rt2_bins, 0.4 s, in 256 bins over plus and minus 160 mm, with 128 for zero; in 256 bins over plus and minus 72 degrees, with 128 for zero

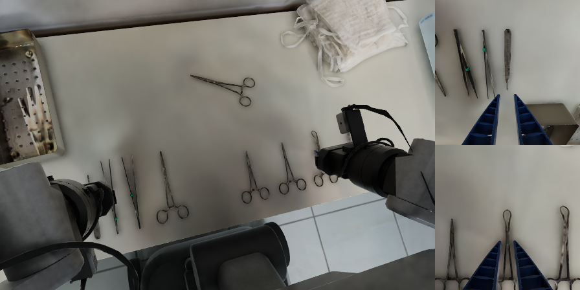R 224 -228 15, 35 0 -94, 0 -100 0, 18. L 241 299 78, 13 0 -99, -2 100 -1, 21. Camera 191 172 703, 14 -22 -97, -23 -96 18

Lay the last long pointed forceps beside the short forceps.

0 133 136 151 128 130 144 207 128 128 128 128 128 128 199
